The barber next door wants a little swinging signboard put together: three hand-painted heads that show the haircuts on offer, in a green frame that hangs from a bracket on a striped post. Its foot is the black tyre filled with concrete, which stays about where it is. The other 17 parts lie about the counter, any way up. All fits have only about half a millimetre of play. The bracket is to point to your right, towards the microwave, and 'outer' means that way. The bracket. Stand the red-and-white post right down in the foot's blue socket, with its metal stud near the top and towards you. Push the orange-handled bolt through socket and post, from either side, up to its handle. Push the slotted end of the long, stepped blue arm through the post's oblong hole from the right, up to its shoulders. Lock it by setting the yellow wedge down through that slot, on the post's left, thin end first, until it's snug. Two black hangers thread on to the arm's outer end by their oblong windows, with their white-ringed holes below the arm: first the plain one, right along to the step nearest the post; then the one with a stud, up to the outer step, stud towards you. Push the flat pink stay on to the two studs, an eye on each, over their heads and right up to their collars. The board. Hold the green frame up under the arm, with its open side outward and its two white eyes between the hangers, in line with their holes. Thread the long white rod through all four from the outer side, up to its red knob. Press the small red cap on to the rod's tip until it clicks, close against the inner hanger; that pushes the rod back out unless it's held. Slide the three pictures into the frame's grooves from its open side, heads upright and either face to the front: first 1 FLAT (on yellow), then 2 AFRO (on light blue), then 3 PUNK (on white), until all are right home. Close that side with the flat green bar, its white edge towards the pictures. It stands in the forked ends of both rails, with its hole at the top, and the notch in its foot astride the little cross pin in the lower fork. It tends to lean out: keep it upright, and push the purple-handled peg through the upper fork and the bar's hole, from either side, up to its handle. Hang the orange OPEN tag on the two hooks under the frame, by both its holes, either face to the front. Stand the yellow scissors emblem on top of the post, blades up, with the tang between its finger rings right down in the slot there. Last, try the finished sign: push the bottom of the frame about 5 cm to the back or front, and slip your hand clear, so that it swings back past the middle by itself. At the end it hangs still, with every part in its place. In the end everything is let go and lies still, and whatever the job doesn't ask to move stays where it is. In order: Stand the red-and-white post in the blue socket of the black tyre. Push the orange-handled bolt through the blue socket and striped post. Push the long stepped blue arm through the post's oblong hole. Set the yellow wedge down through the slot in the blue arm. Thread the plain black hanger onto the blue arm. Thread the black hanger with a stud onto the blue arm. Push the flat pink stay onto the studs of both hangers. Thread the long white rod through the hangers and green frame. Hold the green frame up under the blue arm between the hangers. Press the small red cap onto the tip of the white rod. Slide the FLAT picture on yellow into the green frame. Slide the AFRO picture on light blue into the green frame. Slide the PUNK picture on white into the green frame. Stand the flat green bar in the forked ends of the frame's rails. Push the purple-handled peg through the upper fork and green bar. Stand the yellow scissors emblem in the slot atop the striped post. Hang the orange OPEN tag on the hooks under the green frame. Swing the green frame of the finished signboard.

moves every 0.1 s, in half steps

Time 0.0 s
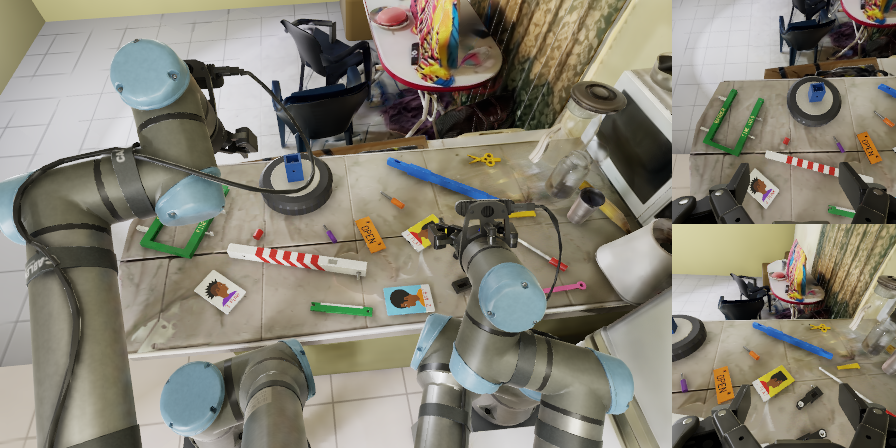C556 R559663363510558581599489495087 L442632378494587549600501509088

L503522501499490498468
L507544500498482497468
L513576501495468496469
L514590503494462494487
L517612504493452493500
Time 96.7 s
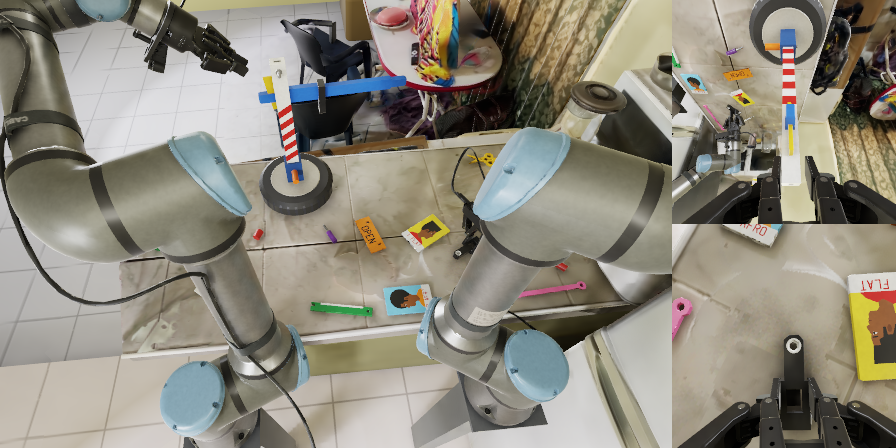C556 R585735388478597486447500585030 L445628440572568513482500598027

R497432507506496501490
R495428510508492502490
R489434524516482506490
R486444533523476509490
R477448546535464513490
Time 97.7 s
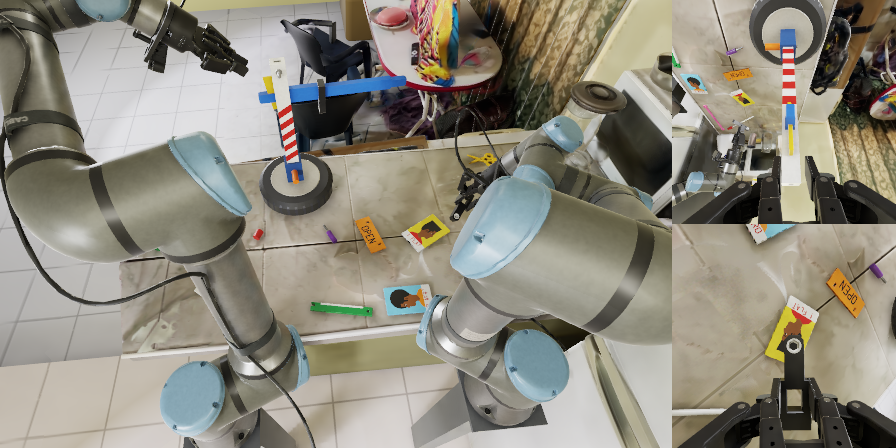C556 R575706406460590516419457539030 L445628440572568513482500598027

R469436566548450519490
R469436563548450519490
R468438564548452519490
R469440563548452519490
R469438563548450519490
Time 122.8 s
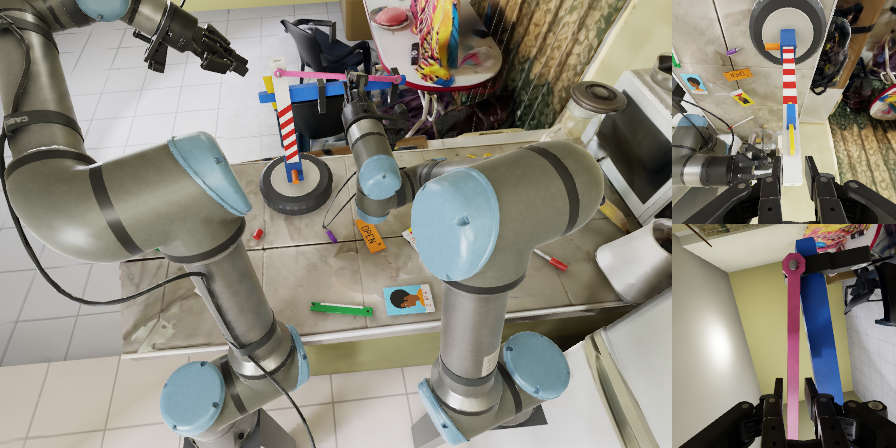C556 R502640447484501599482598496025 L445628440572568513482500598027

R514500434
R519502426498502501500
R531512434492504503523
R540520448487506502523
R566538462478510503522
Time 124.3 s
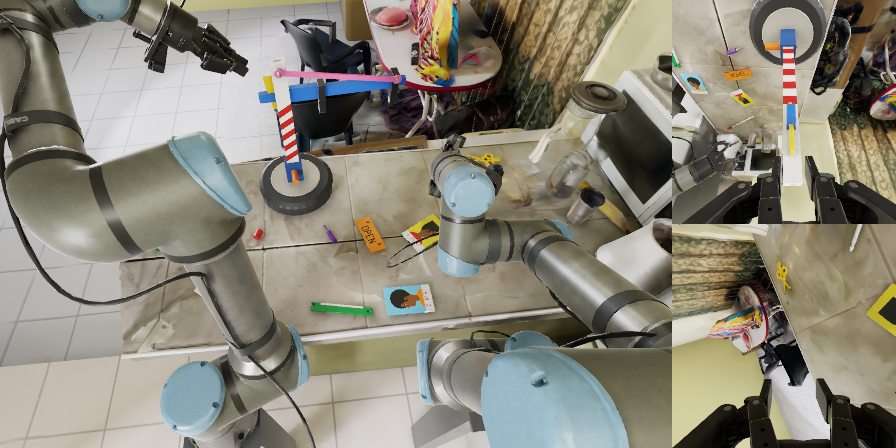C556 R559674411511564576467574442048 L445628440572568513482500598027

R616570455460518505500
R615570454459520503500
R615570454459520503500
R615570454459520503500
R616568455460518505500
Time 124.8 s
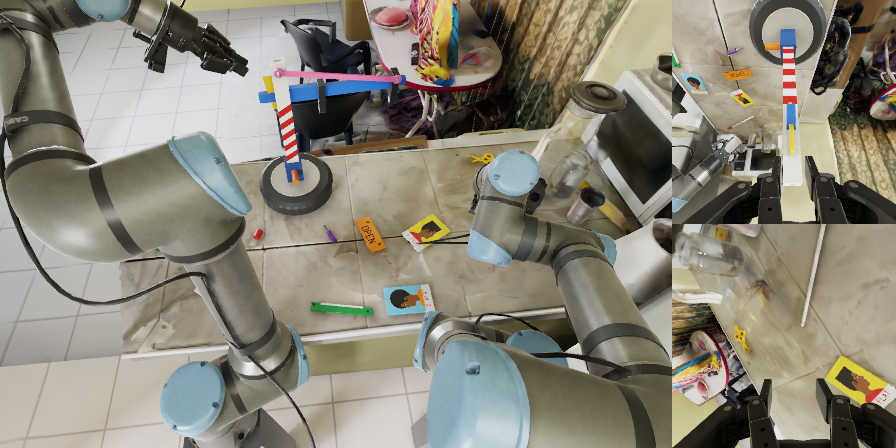C556 R585690400519585549455552427048 L445628440572568513482500598027

R615568454459518503500
R615570454459518503500
R615570454459520503500
R618570454459520503500
R617568453459520503500
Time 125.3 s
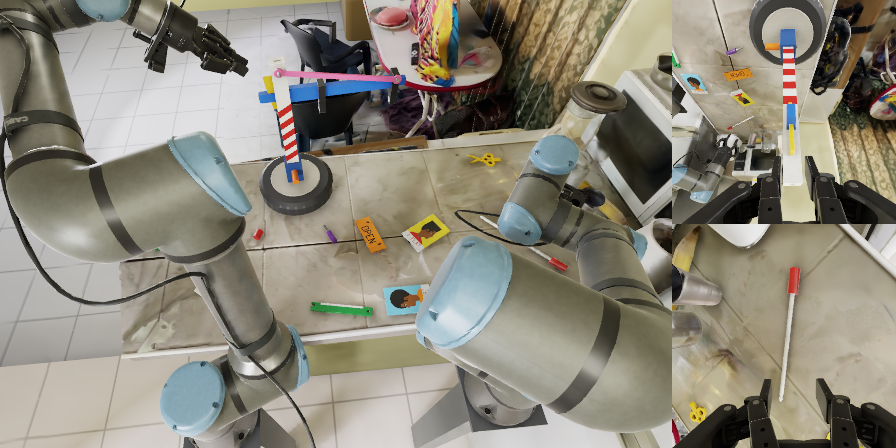C556 R609705390521596519444528422048 L445628440572568513482500598027

R617570453459520503500
R606564457462518503500
R596558461464516504500
R576544470473512503500
R562536474478510503500
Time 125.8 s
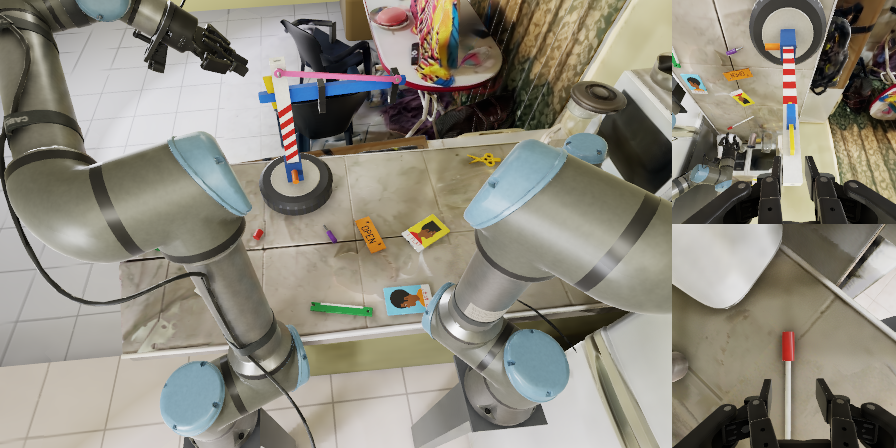C556 R633719380519597486432503426048 L445628440572568513482500598027

R532518487488504500500
R514508496
hold
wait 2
R507522496
R512542492
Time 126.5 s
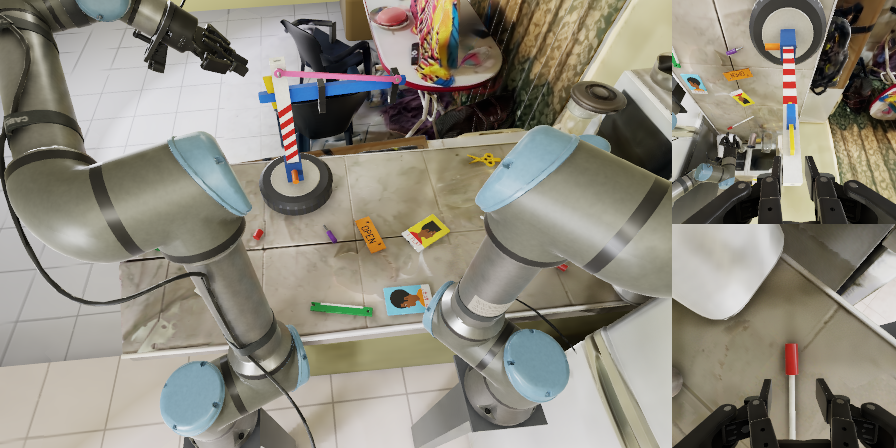C556 R637723378519597482432500427048 L445628440572568513482500598027

R514558489
R512558490
R510554489
R510548489
R506528494500502500460
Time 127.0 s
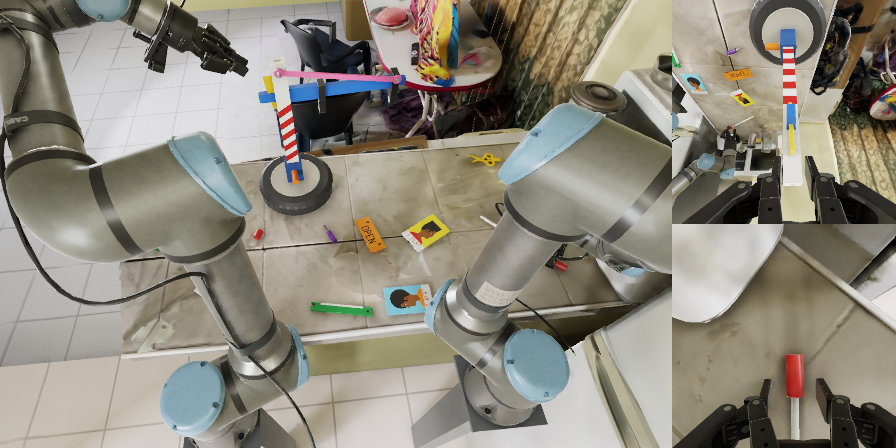C556 R639735376519597482432500427047 L445628440572568513482500598027

R502512496500502500460
R500502500500500500460
R500502500500500500468
R500500500500500500482
R499500498500500500482
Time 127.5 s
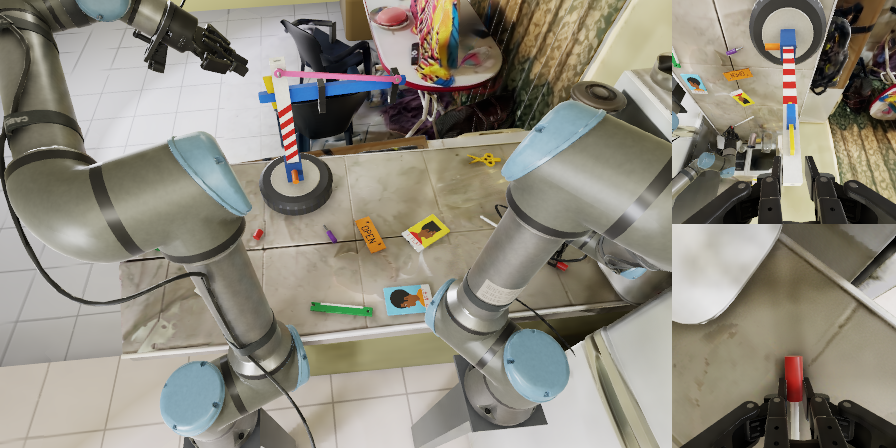C556 R639735376519597482431500428018 L445628440572568513482500598027

R499500498500500500482
hold
hold
hold
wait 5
R500478500
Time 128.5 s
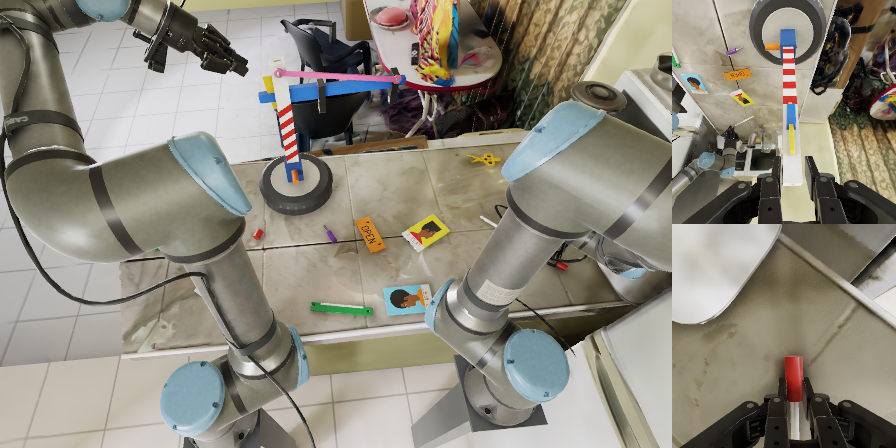C556 R639735376519597482431500427018 L445628440572568513482500598027

R500456500
R498438504500498500490
R493438507
R476454518500490500490
R461470528502486499490
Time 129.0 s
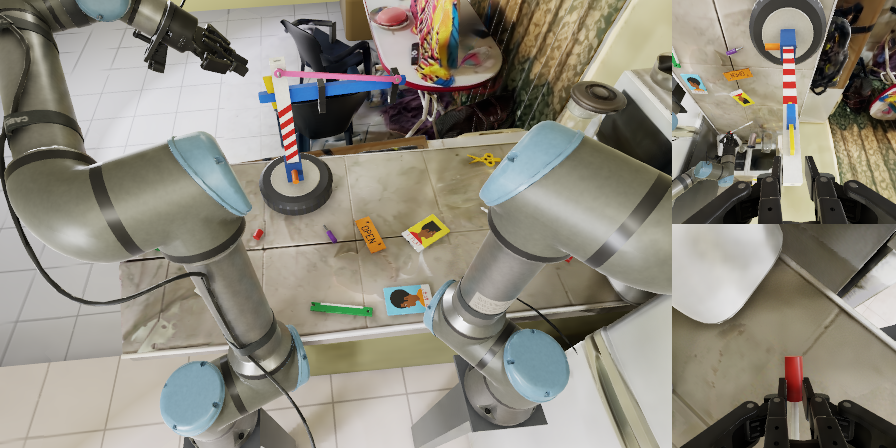C556 R637724376519597482432499426018 L445628440572568513482500598027

R433488544502478499490
R418494553502474499490
R395498566500468500490
R387500571500464500490
R378498577500462500490
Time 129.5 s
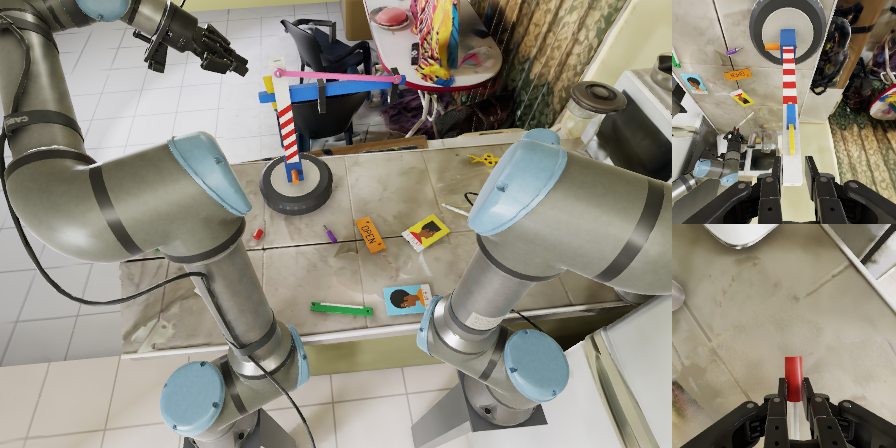C556 R615723390523597488453500412018 L445628440572568513482500598027

R380500576500462500490
R378498577500464500490
R379500574500464500490
R377500575500462500490
R377500575500462500490
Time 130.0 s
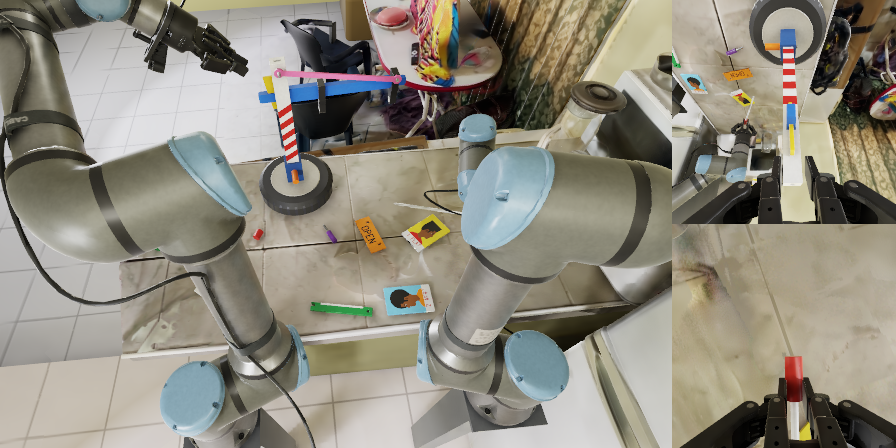C556 R589723406525597494478500403018 L445628440572568513482500598027

R377500575500462500490
R377500575500462500490
R379500574500462500490
R382500572500464500490
R396500563500468500490
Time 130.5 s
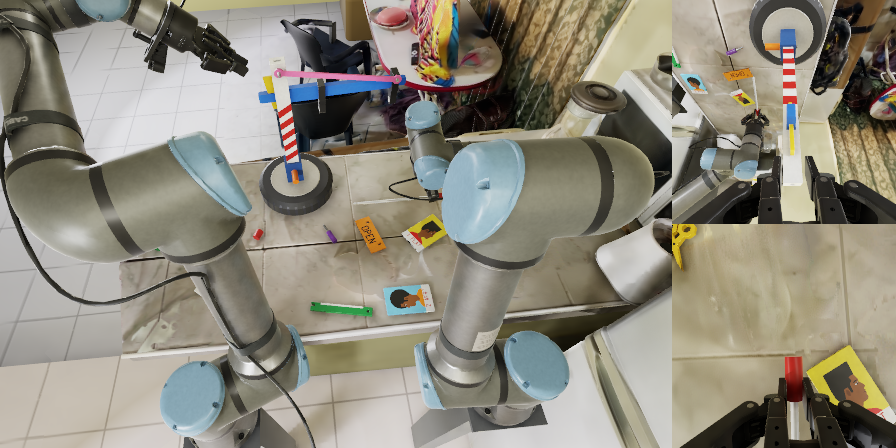C556 R559723424526597502510500400018 L445628440572568513482500598027

R409500554500472500490
R434506538500480500490
R449512531500484500490
R471532519500492500490
R481546515
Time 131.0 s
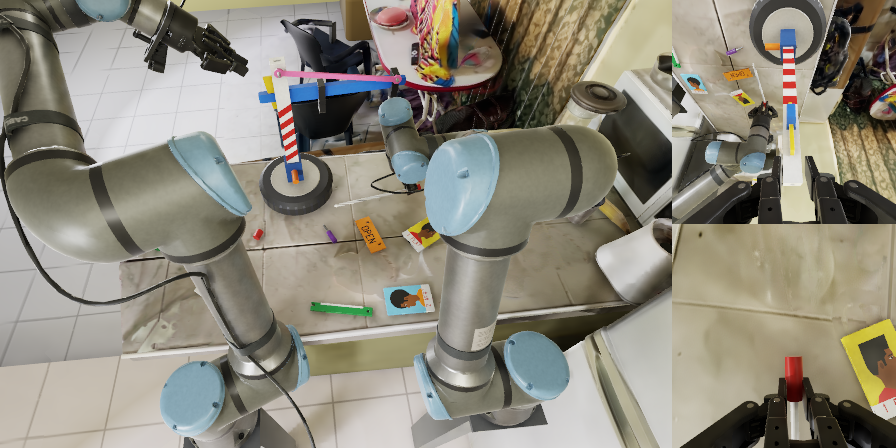C556 R547726431526597506523500403018 L445628440572568513482500598027

R493554504
R496550501
R500536500
R498526501
R498512501500498500518
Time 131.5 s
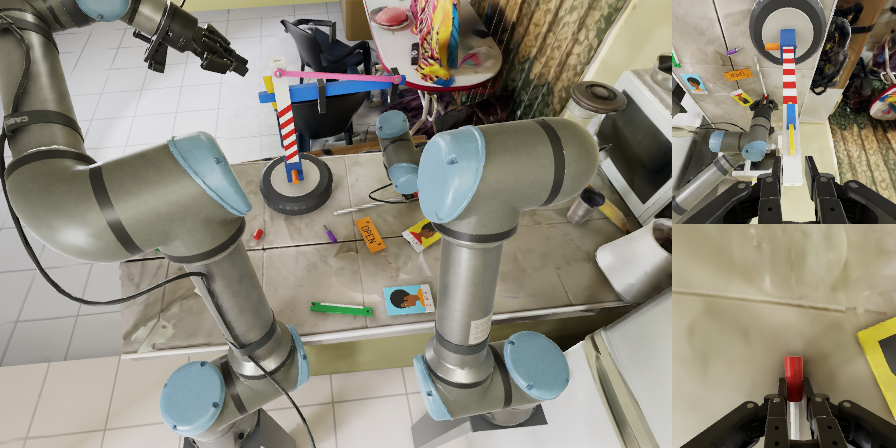C556 R546735432526597506523500403018 L445628440572568513482500598027

R498506501500498500518
R498500501500498500518
R498500501500500500511
hold
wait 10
R494480499
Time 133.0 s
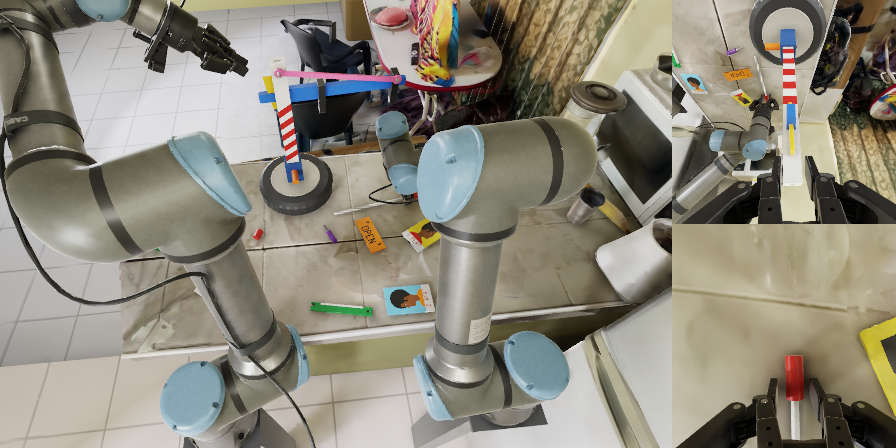C556 R546735432526597506524499403036 L445628440572568513482500598027

R489458498
R485434495501504502500
R484426494502508503500
R490442488500520507512
R496460483498530508512
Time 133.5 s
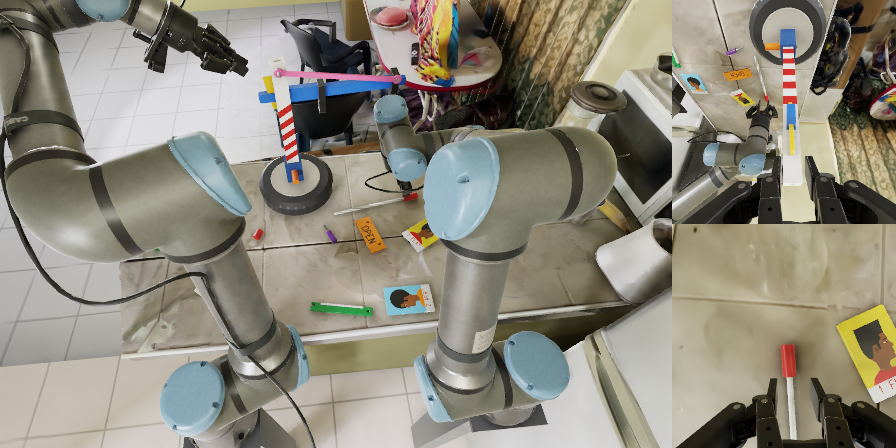C556 R543723430523597503516500401041 L445628440572568513482500598027

R506484477496546512512
R512490475497554514500
R516498473496564517500
R516500473494568516500
R516500477493570514500
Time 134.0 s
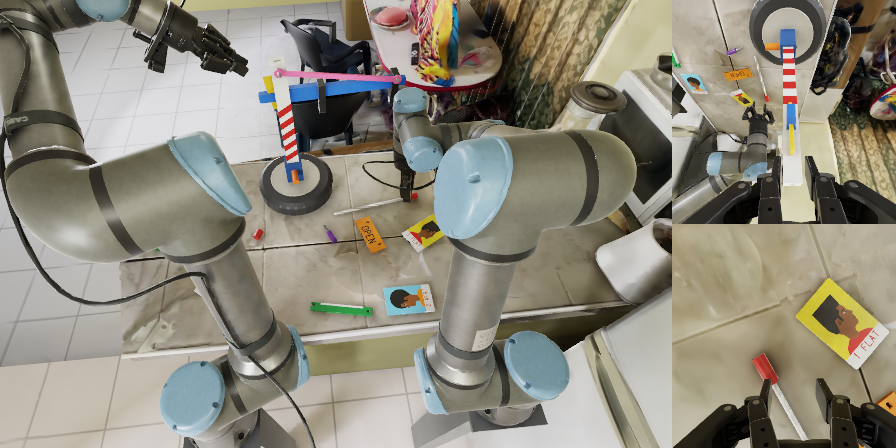C556 R545722424512599493476496403048 L445628440572568513482500598027

R517500479490570514500
R516498485489570512500
R516500485489572512500
R513498491488570510500
R516500492485570510500
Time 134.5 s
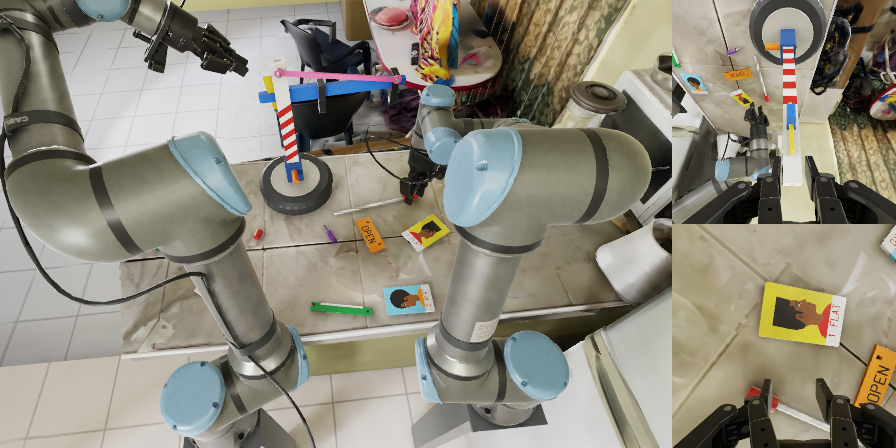C556 R549722420493598480425482436048 L445628440572568513482500598027

R514500496482570509500
R515502497481570508500
R513502501481570508500
R513502506480568506500
R513502508478568507500
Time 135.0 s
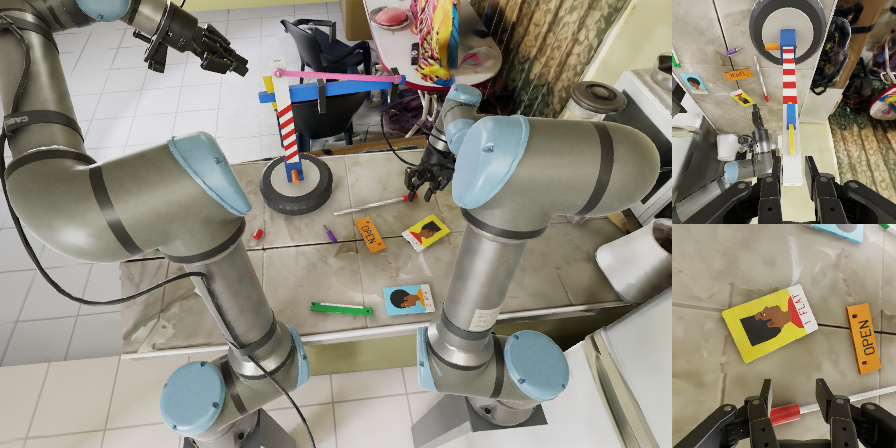C556 R551723420475593474405471488048 L445628440572568513482500598027

R514502510476568506500
R513502513474568507500
R513502516473568506500
R512502518473566506500
R511500521470566505500
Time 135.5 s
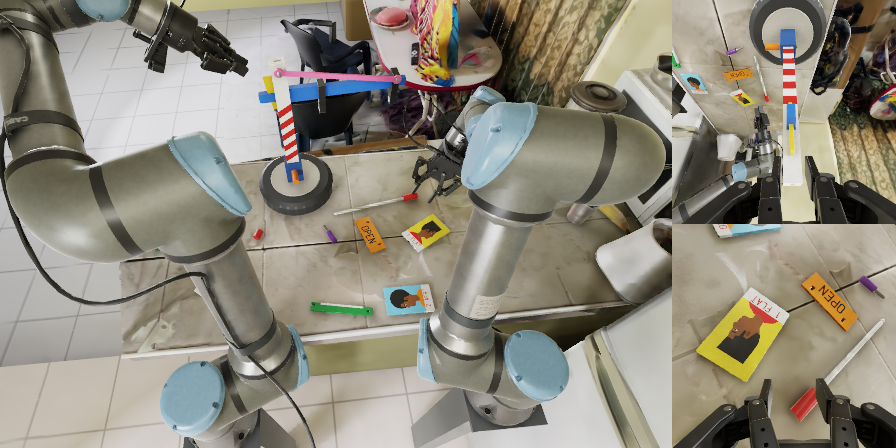C556 R554723423456586474415470544048 L445628440572568513482500598027

R512500526468564506500
R513500527467564507500
R511502528467564507500
R511502531466564506500
R509502532466558506500
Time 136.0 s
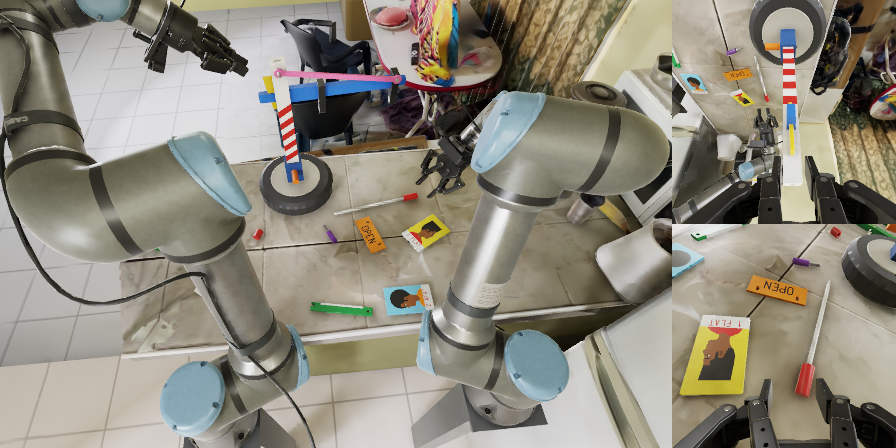C556 R556724430440577478450485585048 L445628440572568513482500598027

R512502533467554507500
R509500528473542506500
R508500523477534505500
R503500512488518503500
R503500505494508502500
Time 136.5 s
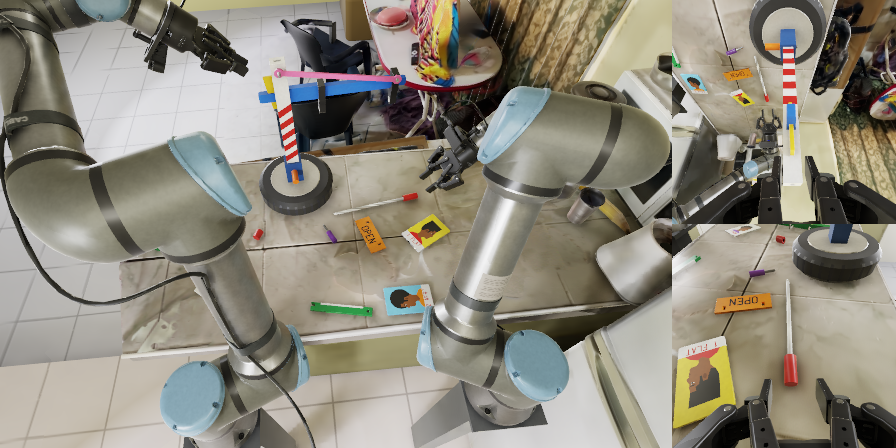C556 R557724435431571483476500597048 L445628440572568513482500598027

hold
hold
hold
hold
R486516497
R471532492
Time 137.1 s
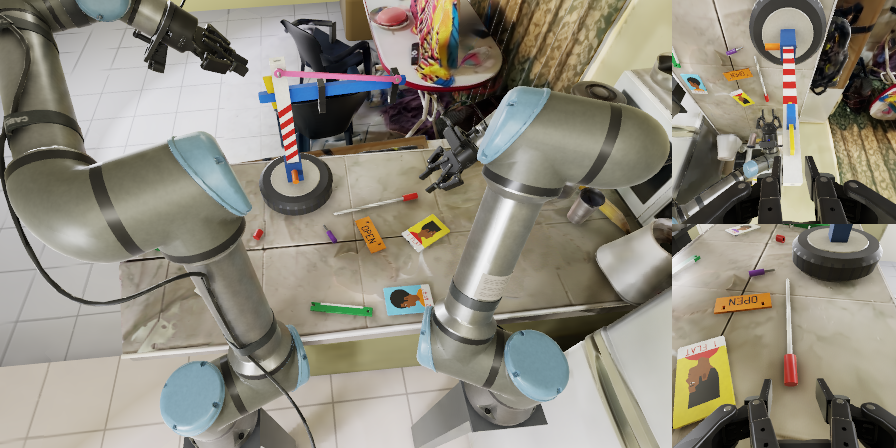C556 R556725435432571483476500597048 L445628440572568513482500598027

R459544488
R459544488
R463540491
R466534491
R480520494501502502460
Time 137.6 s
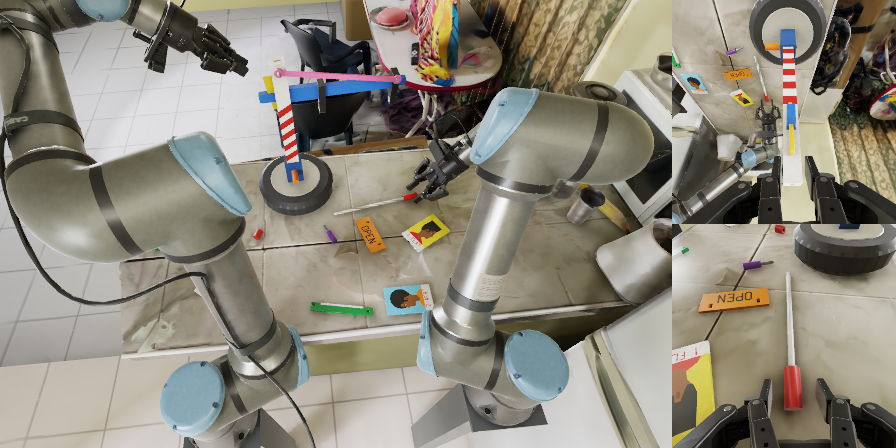C556 R549733433432571483476500597048 L445628440572568513482500598027

R491508497501502502460
R497500499500500500460
R501498502500500500468
R501500502500500500481
R500500500500500500482
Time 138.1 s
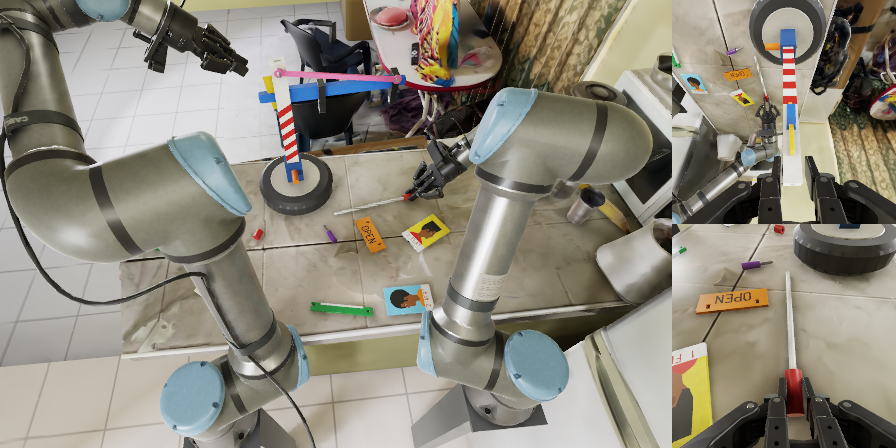C556 R547734432431571483476500597018 L445628440572568513482500598027

R500500500500500500482
hold
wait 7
R500484500 L483518496498494504528
R500470500 L467536490496488505528
R501450502 L441564483492478510527
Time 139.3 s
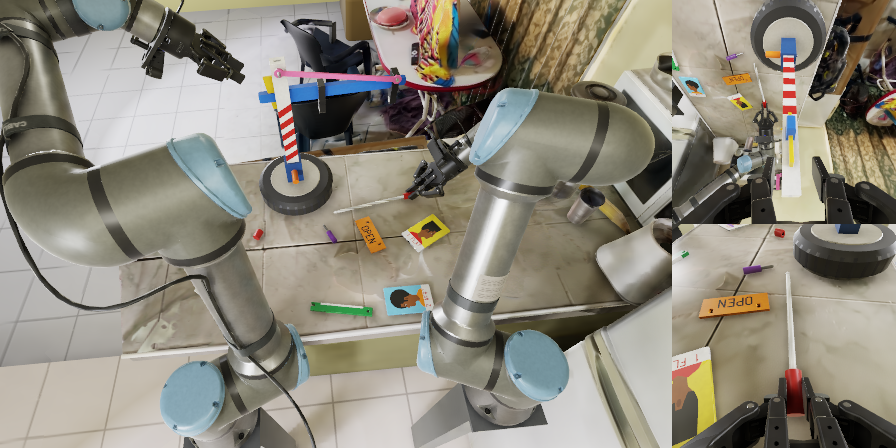C556 R547731432431570483476501597018 L442632439570570515478502597048

R501444502 L429576479490472511513
R501446502 L415592476489468512500
R501456502 L412598474487466513500
R501476502 L406604473488464515500
R501488502 L406604473486464516500
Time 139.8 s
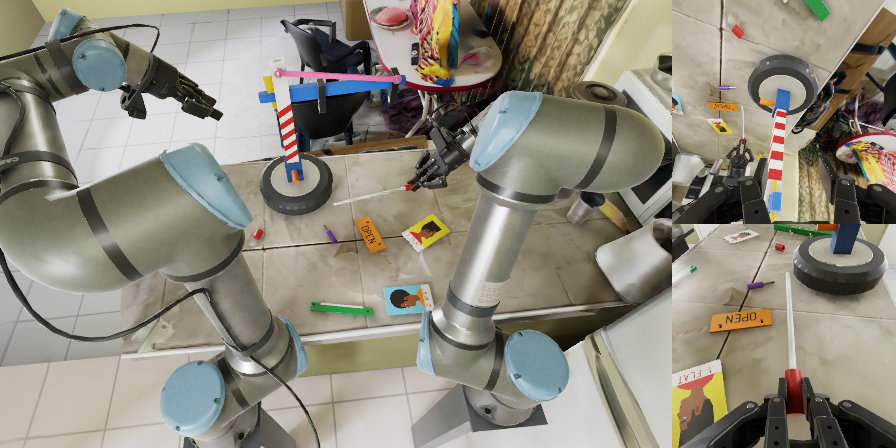C556 R547722432431570483476500597018 L422654434557578525453507588055

L405604471488464515500
L406602473487464513500
L405602471487462513500
L406602473487464513500
L407604470486464516500
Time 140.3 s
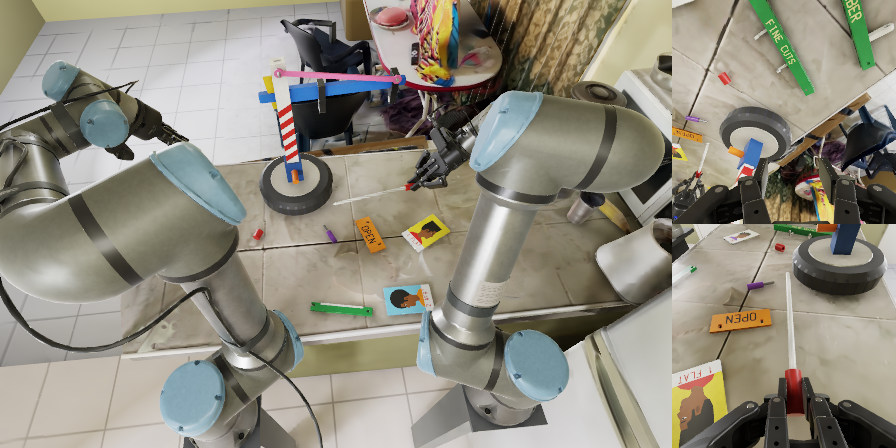C556 R547722432431571483476500597018 L401678428540587530429508570055

L406606473486464516500
L405608471485464514500
L405608471487464513500
L407606470487464513500
L408606472487464513500
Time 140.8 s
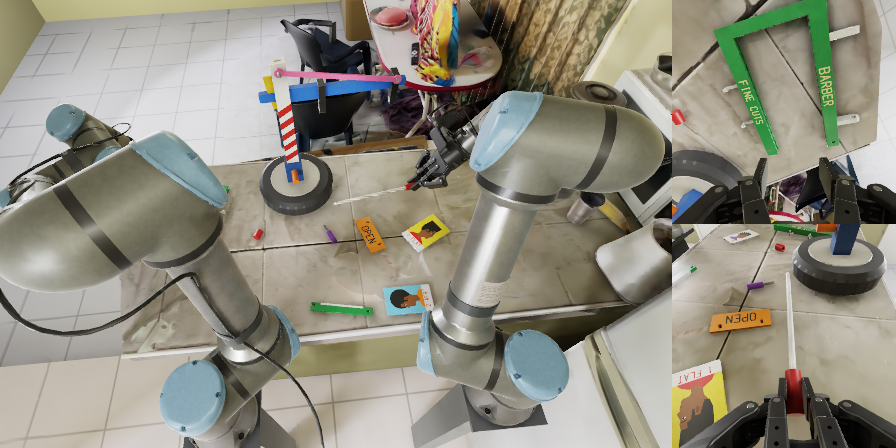C556 R547722432431571483476500597018 L380702421520593530412505546055

L413598473487466513500
L422592475489470512500
L439572480492476510500
L451558484493482507500
L473530491495490503500
